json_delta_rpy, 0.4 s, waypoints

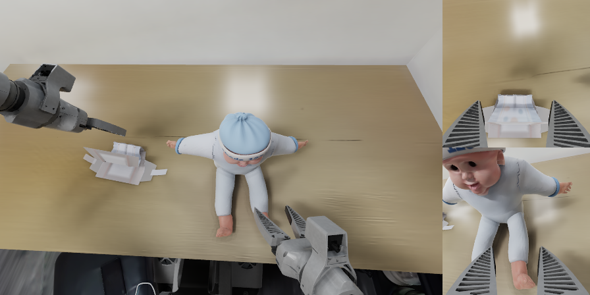R 297 -222 120, 69 25 -68, 14 -97 -21, 78. L 511 268 175, 35 -7 -94, -16 -99 1, 117. Camera 189 -113 653, 49 5 -87, 4 -100 -4

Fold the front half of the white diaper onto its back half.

{"right": {"position": {"x": 0.0, "y": 0.2, "z": -0.1}, "grip": 0.66}, "left": {"position": {"x": -2.0, "y": 2.9, "z": 3.3}, "rotation": {"roll": 0.8, "pitch": 2.5, "yaw": -0.3}, "grip": 0.85}}
